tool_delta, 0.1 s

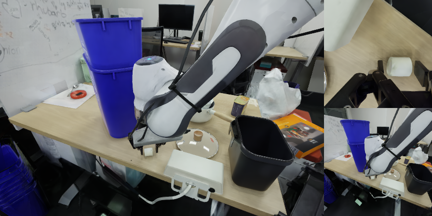R -36 446 415, -2 100 9, -98 0 -22, 51. Camera 469, 1 53 85, 100 -3 0

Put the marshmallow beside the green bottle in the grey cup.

R500500500500500500498
